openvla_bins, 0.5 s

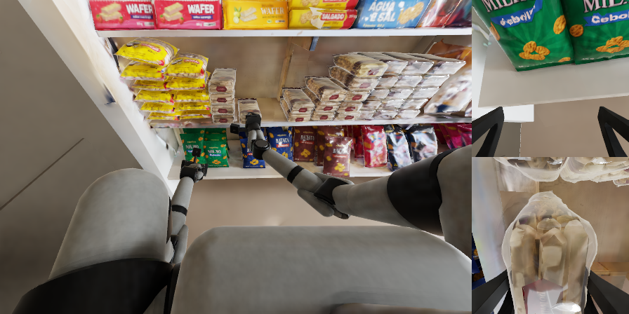R 72 -201 723, -11 -70 70, 0 -71 -71, 50. L -231 56 813, -15 -6 99, 97 18 16, 89. Base. Camera 415, 0 -70 -72

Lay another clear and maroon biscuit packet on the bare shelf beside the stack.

127 126 126 130 128 127 126 128 128 128 128 128 128 253 128 128 128
